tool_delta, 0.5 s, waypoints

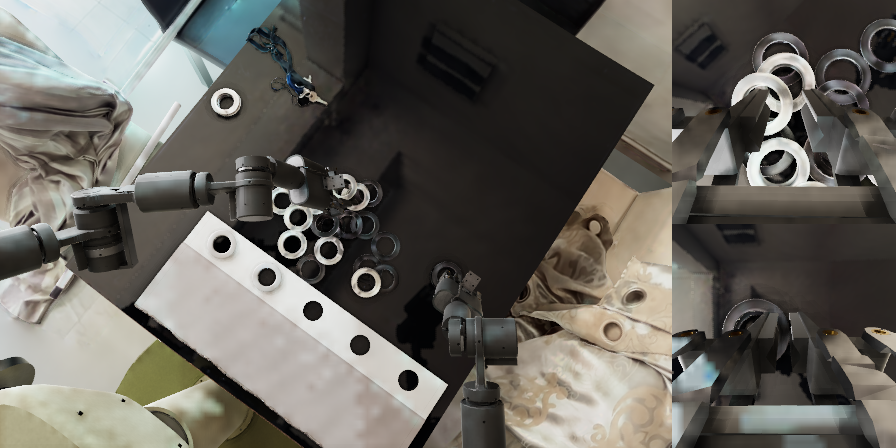R 270 1168 99, 24 91 33, 81 0 -59, 10. L 16 1160 293, 46 89 7, 16 0 -99, 29. Camera 1202, 0 98 19, 100 0 0

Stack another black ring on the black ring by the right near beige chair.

R500500501500500500497 L500501506500500500502
